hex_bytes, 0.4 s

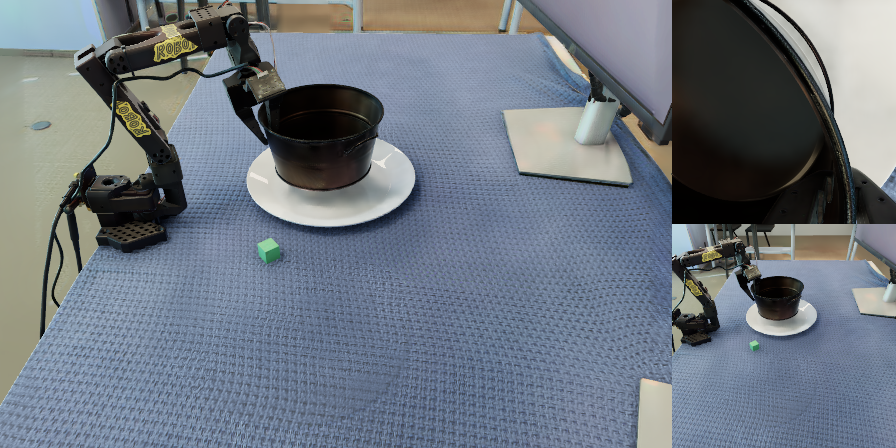R -88 359 643, 19 98 4, -90 19 -38, 3. Camera 461, -1 63 78, 100 2 0

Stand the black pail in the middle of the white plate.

81880E8F87B7808821FFF
